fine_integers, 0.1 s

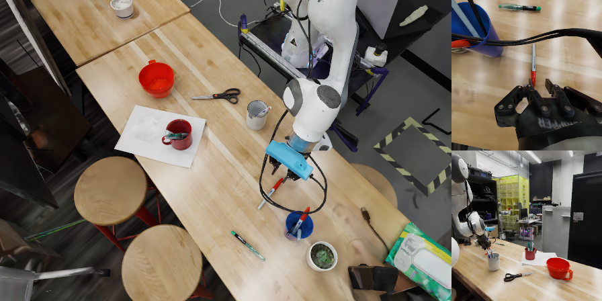R 506 370 53, 32 4 -95, 15 -99 0, 39. Camera 886 531 962, -30 -34 -89, -75 66 0
50643,37033,5309,-30698,-2306,-5110,3945

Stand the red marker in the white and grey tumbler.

50646,38124,4516,-30621,-2466,-5254,3888
